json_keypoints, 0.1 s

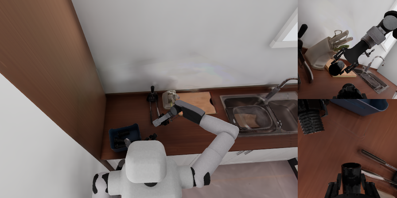R 442 -121 156, 14 31 -94, 85 45 27, 42. L 309 -34 154, 67 -74 2, -62 -55 57, 55. Camera -112 15 1281, 57 -4 -82, -7 -100 0
{"right": {"points": [425.4, -157.6, 269.3, 415.8, -134.8, 147.8, 468.8, -107.0, 164.8]}, "left": {"points": [227.9, 54.1, 151.9, 285.7, -55.2, 175.3, 332.0, -13.7, 132.6]}}

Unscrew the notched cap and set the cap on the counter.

{"right": {"points": [427.3, -179.1, 253.1, 437.4, -146.4, 137.7, 455.3, -139.2, 143.0]}, "left": {"points": [231.7, 35.6, 142.2, 298.4, -65.3, 150.0, 320.8, -46.0, 133.1]}}
